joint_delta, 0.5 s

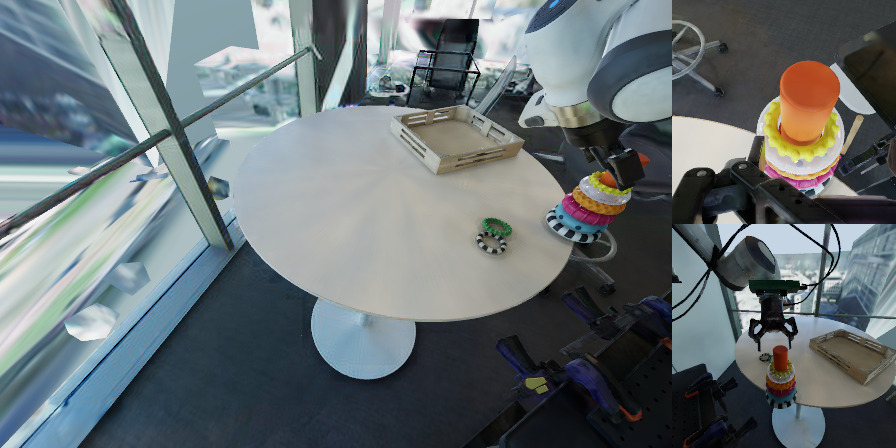R joints 1 5 0 -132 -38 105 -36, 405 -136 165, -37 -61 -71, -86 51 1, 88. Camera 282 521 461, 61 -33 -72, -48 -88 1

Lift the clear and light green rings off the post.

R498500498499490508494500
